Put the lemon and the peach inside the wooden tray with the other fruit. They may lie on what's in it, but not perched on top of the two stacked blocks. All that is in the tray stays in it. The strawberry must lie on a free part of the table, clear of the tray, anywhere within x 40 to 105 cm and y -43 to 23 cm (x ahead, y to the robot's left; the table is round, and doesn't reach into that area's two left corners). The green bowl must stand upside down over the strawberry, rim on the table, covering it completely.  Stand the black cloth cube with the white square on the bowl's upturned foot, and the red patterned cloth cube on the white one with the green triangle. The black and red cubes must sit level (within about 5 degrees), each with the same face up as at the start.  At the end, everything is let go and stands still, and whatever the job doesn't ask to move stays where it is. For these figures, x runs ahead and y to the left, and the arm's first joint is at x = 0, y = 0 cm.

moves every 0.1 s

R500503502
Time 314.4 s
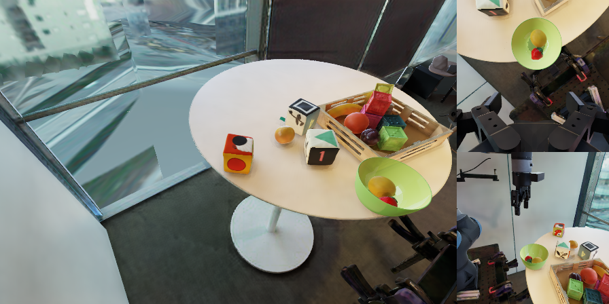C544 R588548315499600498599501486085

R500510507502497499500
R500520513503493498500
R501531519505490497500
R501540522506488496500
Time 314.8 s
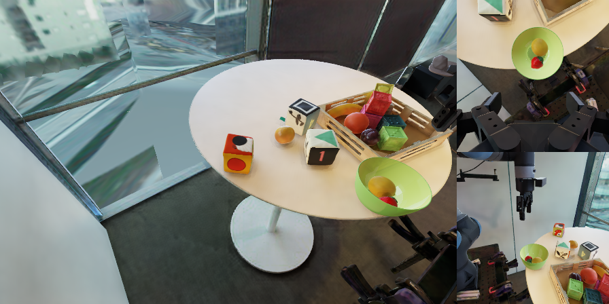C544 R588553319501600502600499493085

R502547523507486495500
R502550521508484494500
R503552518508483494500
R503551513508484493500
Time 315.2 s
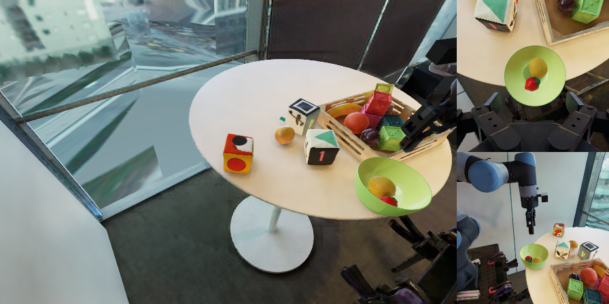C544 R589571328507599515599491514085

R504548509507484493500
R504543504506486493500
R505538501506487494500
R505531498505489494500
